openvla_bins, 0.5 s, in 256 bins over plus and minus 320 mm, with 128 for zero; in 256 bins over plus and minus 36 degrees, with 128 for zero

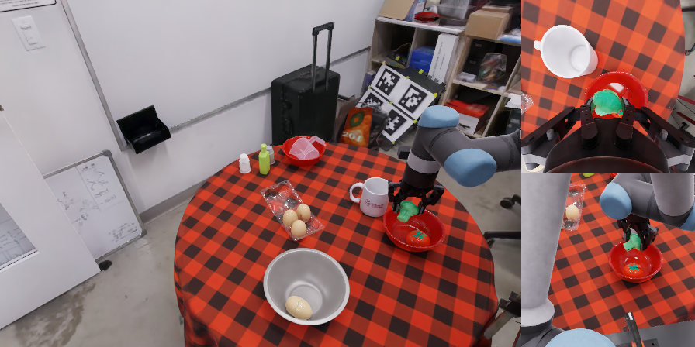R 412 98 883, 5 78 63, 98 7 -16, 51. Camera 748, -5 -78 -63

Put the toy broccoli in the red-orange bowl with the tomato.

129 137 136 128 128 128 34
